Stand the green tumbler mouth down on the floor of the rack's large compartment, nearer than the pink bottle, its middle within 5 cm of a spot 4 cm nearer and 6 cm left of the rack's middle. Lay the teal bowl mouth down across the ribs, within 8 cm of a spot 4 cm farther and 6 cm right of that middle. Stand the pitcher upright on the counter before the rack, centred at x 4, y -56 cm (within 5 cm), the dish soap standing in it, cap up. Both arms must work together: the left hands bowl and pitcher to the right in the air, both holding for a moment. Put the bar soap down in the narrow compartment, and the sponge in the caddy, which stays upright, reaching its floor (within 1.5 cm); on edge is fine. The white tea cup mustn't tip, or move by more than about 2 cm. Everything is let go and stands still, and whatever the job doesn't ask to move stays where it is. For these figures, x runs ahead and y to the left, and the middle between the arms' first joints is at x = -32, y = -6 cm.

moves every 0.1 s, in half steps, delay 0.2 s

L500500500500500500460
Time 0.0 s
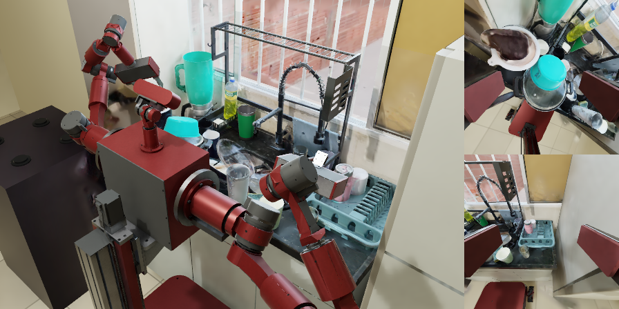C535 R560661465557537573579501438092e551677355 L410689642533584543595471485092e345672659

L502500499500502500460
L502498499500502500478
L502498499500500497490
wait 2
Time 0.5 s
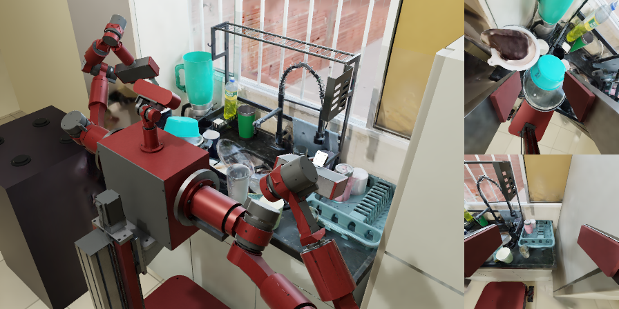C535 R560661465557537573579501438092e551677355 L410688642533584542595471485048e345672659

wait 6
L504502499503502503500e504498499
L515508496505510509500e512492498
L528516490510522515500e520486499
L539524484516532520500e529478497
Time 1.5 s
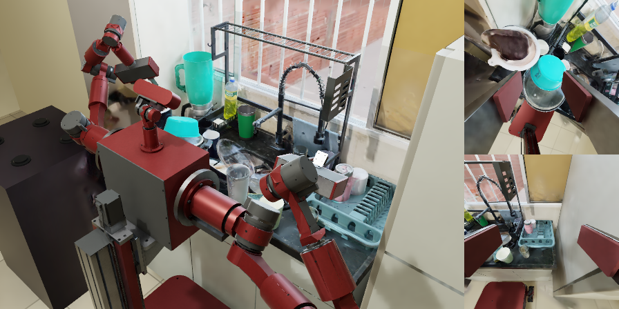C535 R560661465557537573579501438092e551677355 L411689642532585543595474481048e346670659

L546532480520540528500e537470495
L551538477522546534500e546466493
L553548473525552537500e554462490
L550554470526556541500e555460486
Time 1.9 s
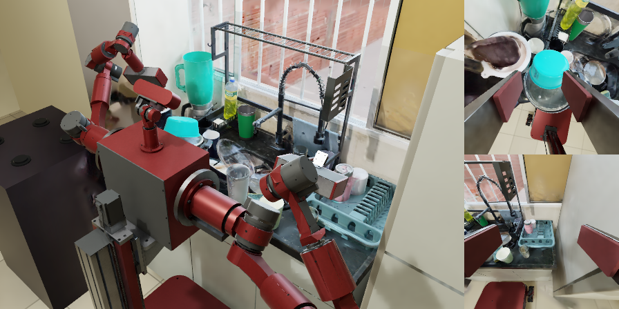C535 R560661465557537573579501438092e551677355 L421696638528584546587497451048e353665657

L543560470525556544500e559458483
L536564471524558545500e558460479
L527566473522558546500e556462477
L519566476520554546500e555464476
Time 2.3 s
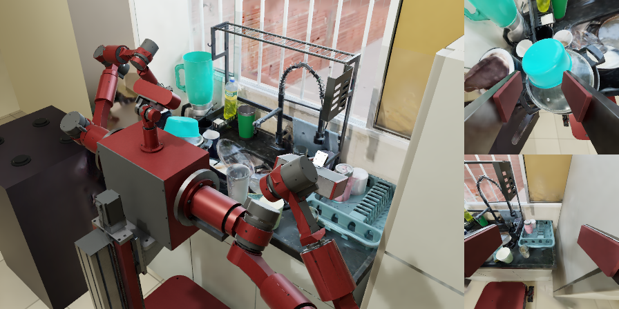C535 R560661465557537573579501438092e551677355 L430709632522583551553534422048e365657654

L509562480515550544500e551468477
L502556483514546540500e545472476
L497548487512540537500e541476477
L495540491510532531500e533480481
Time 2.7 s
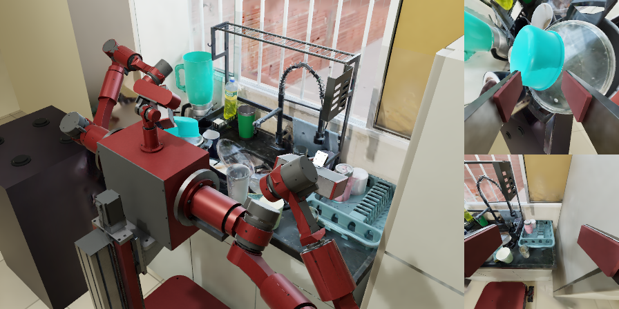C535 R560661465557537573579501438092e551677355 L432723627515583555505554416047e376650649

L495530494506522521500e524486485
L496516498503512513500e512492493
L497506500501504504500e503496497
hold
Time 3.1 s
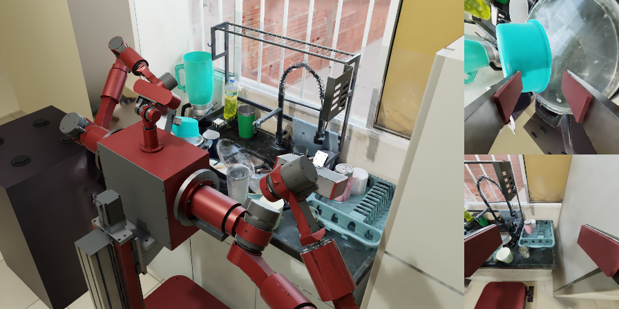C535 R560661465557537573579501438092e551677355 L431729626510582556480557420047e382647646

hold
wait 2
L501506502503500500500
L502512506
L502514506503502500500
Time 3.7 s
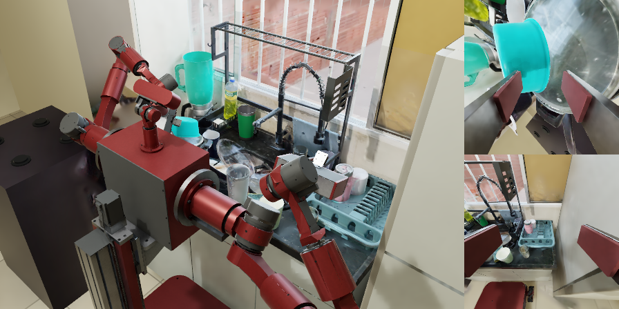C535 R560661465557537573579501438092e551677355 L431729626510581557480558421047e383647646

L501514504
L503512503503500500500
L503510503
L500508503503500500500
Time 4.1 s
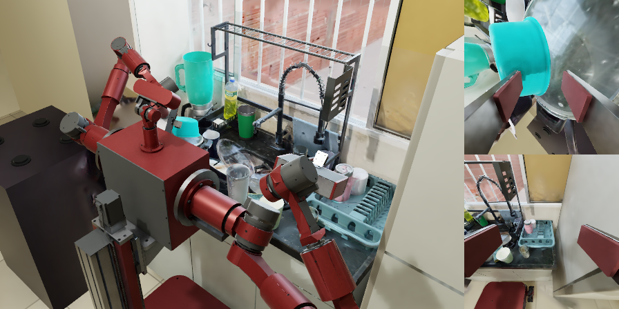C535 R560661465557537573579501438092e551677355 L432732627511580559479560422047e384648646

L500508503
L501508502502500499500
L501506504499500498500
L501502504496500501500
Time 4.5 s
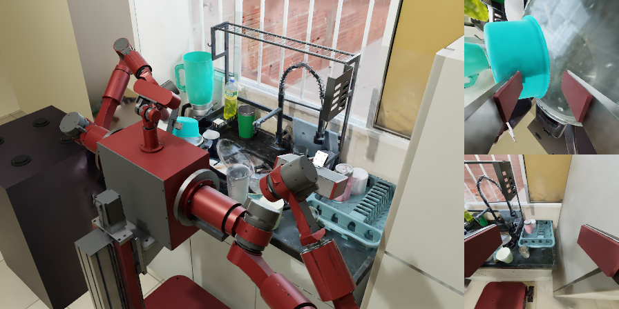C535 R560661465557537573579501438092e551677355 L432734628511579560480561423047e386648646

L501500504494500502500
L501502504494500502500
L500502503
L500500503502500499500
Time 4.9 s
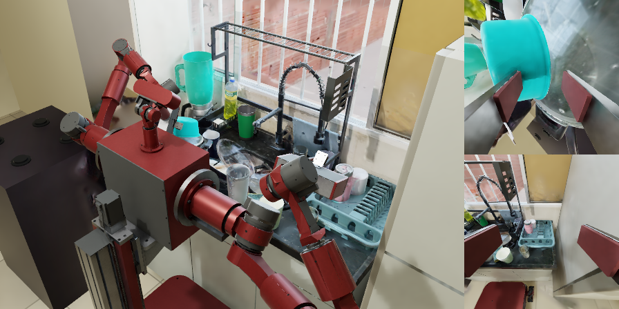C535 R560661465557537573579501438092e551677355 L432734629510581557479558421047e384649647

L501500504506500498500
L502500506507500499500
L501500504507500499500
L501500504506500498500
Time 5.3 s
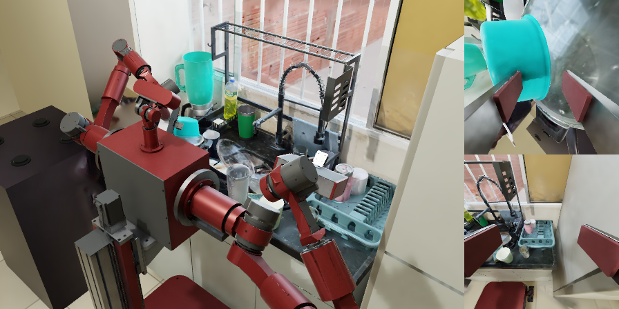C535 R560661465557537573579501438092e551677355 L433735629511580559479560423047e385650647

L501500504509502498500
L501498504509502498500
L501498504509500498500
L501500507509500498500
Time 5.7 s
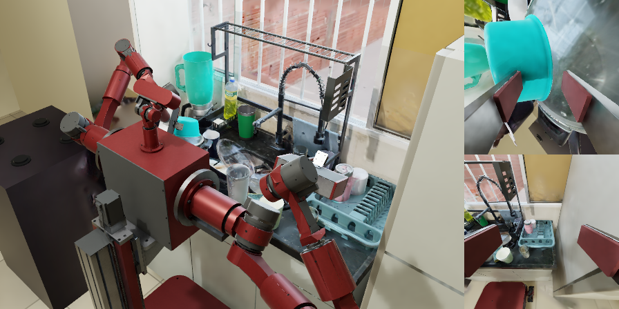C535 R560661465557537573579501438092e551677355 L433735630513576563480564426047e388649646

L501500504507502499500
hold
hold
hold
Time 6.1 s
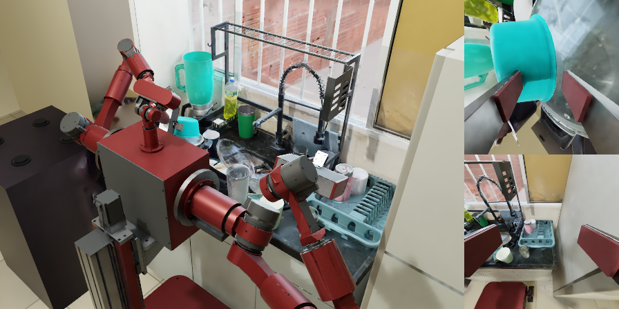C535 R560661465557537573579501438092e551677355 L433734631513573567480568429047e390648645

hold
L500500503502498499505
L501498504502498499505
L501498504
L501498504503500500500
L501498504
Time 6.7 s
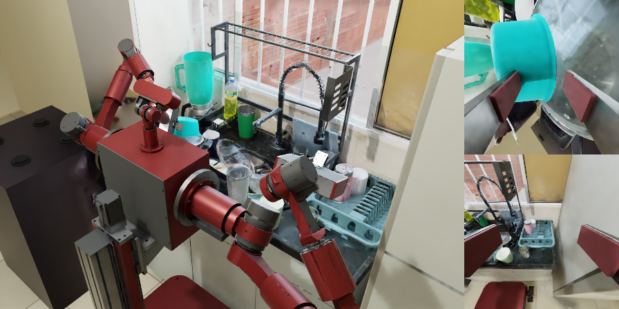C535 R560661465557537573579501438092e551677355 L433734631513573567481569430051e391648644

hold
hold
hold
hold
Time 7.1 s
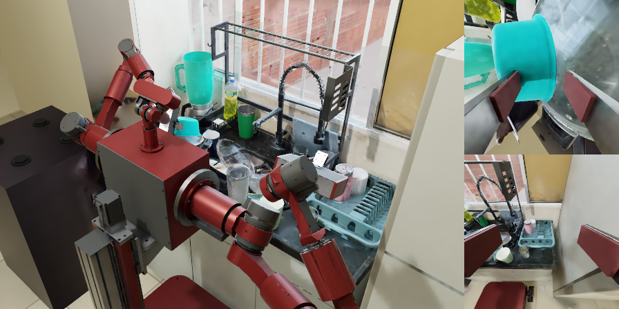C535 R560661465557537573579501438092e551677355 L433734632513572569481570431052e391648644

L501500502503498497500
L501498504505500496500
L501498504504502499500
L501498504504500499500
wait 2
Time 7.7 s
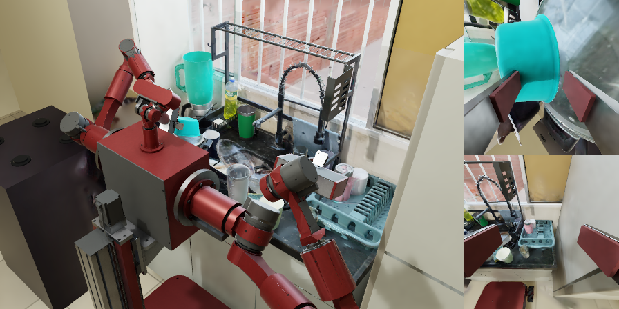C535 R560661465557537573579501438092e551677355 L434734633514570570481572433052e392648644

hold
hold
L501500502499498498510
L501498504497498500510
hold
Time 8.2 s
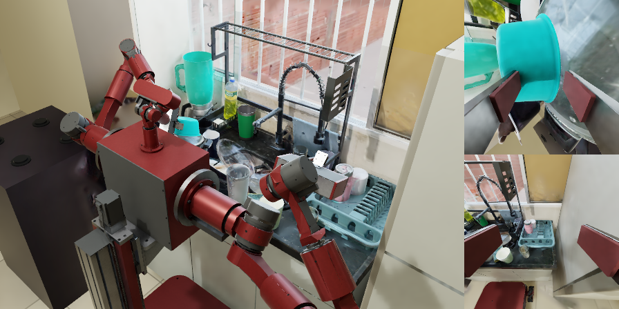C535 R560661465557537573579501438092e551677355 L434733633514569571482572433060e392648644

hold
hold
hold
L501500502500502500500
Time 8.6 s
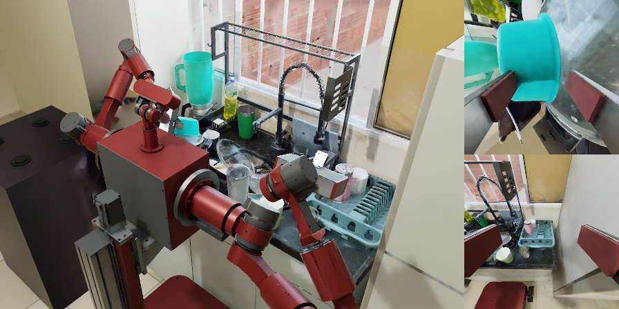C535 R560661465557537573579501438092e551677355 L433733634514570570482572433061e391648644

L501498502503502500500
L501498502506502501500
L501500502507502499500
L501500504506500498500
L501500504506500498500
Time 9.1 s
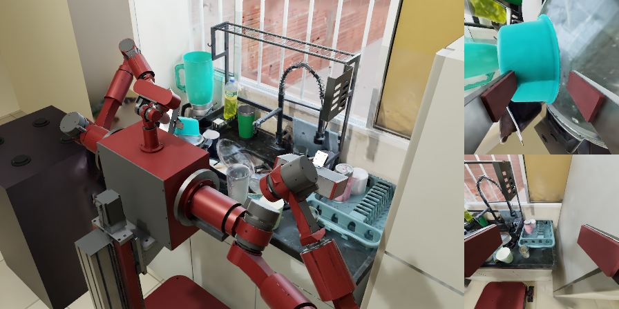C535 R560661465557537573579501438092e551677355 L434733634515568572482573435061e392648643

L500498503507500499500
L501500502507502499500
L501498502510502497500
L501496502515500496500
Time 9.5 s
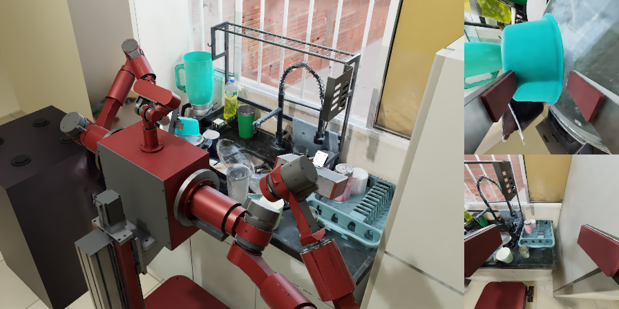C535 R560661465557537573579501438092e551677355 L434733635516564575483577438061e397648641

L500496500516502497500
L500498500516502497500e546516483
L504492505509502498512e517510496
L504486507501502502512
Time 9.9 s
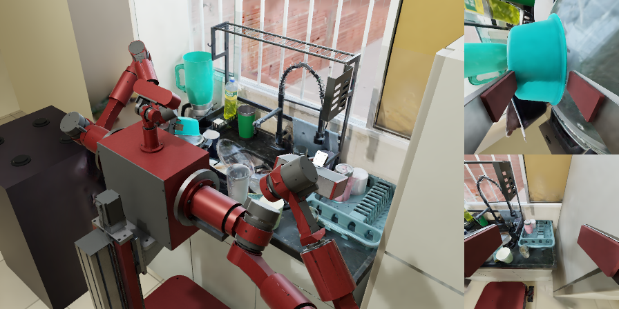C535 R560661465557537573579501438092e551677355 L434732635517555582485584447061e402648638

L502486509498500501515
L501492507497500500512
L502498506493500501500
L501500504490500503500
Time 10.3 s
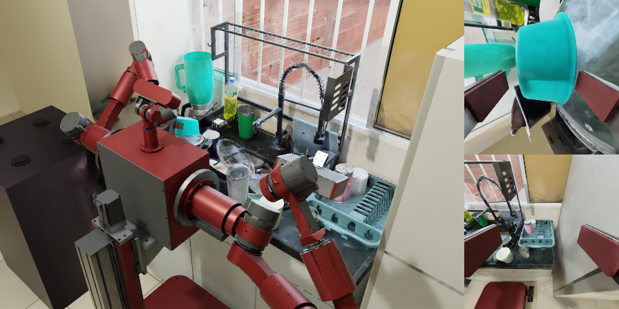C535 R560661465557537573579501438092e551677355 L434730636517555582484583447085e401648639

L500500503493498501500
L501500504493498501500
L501502504490500503500e468512521
L500502503493500501500e475512517
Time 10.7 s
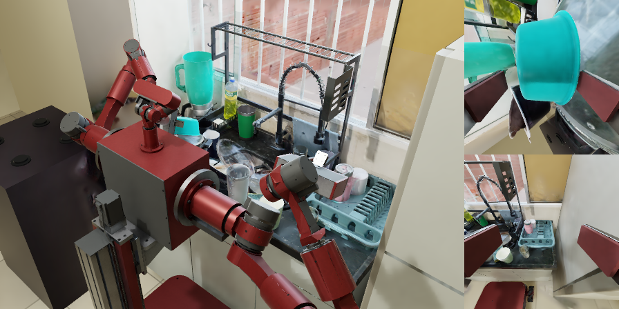C535 R560661465557537573579501438092e551677355 L434730637516561578483579442085e396648642

hold
hold
hold
hold
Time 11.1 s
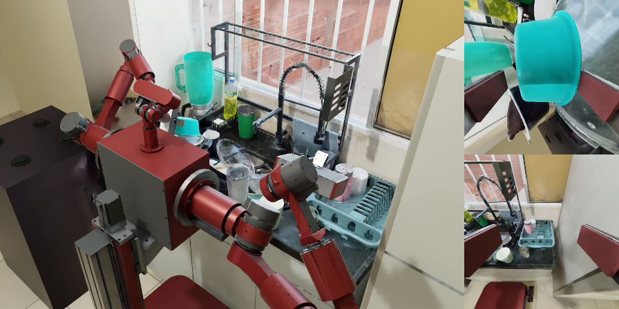C535 R560661465557537573579501438092e551677355 L434730638515563576483577439085e391649645

L500500503494500502500
L501502504488500504500
L501504504484500503500
L499506506483498504500
L498504501491498502492
L499504496497500500492
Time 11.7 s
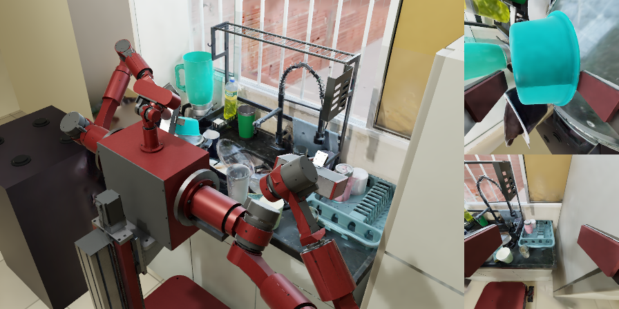C535 R560661465557537573579501438092e551677355 L435731638513572569480570431085e386650647

L499504496497500500487
L499502498500500500489
L500500500500500500494
L500500500500500500494
